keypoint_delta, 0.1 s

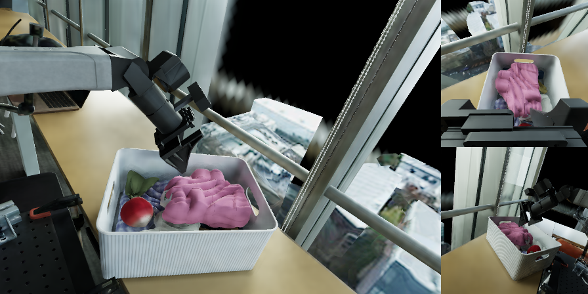R -26 327 483, 66 72 21, 30 1 -95, 73. Camera 537, 12 48 87, 97 -23 0

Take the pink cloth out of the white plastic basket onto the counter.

R501521505497508491493504490
